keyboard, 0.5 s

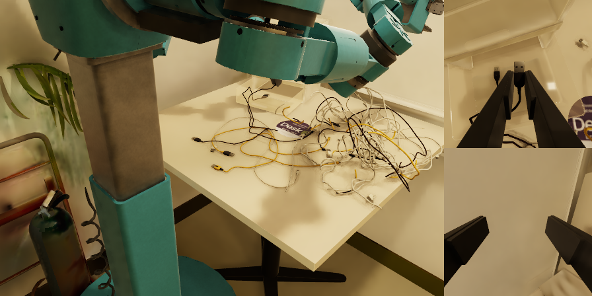R 603 249 1117, 73 43 54, -30 90 -30, 71. L 197 518 1289, 32 85 42, 67 10 -73, 13. Camera 616, 0 53 85, 100 0 0

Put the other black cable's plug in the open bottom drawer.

L> d4 f1 w14 q3 l2 x13
